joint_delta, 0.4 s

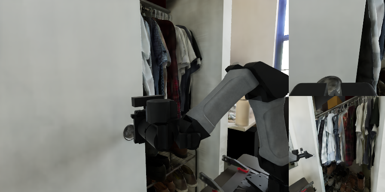R joints 4 106 65 41 76 1, 442 -137 199, 31 -95 0, -95 -31 0, 0. Camera 459 358 387, -10 -99 -11, -99 10 -3

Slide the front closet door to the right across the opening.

R458534526506497489500
